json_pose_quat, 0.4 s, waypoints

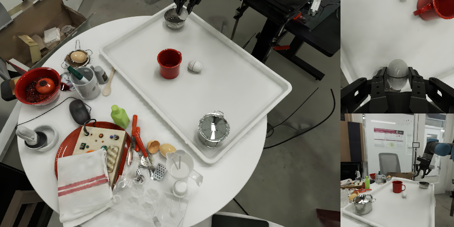R 356 -223 139, 27 -10 -96, 93 -24 29, 36. Camera 894 308 739, -30 -35 -89, -75 67 -1
{"arm": {"position": [0.356, -0.223, 0.139], "rotation": [0.122, 0.784, 0.604, 0.078], "gripper": 0.036}}

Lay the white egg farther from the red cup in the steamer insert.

{"arm": {"position": [0.340, -0.301, 0.113], "rotation": [0.156, 0.805, 0.562, 0.109], "gripper": 0.000}}
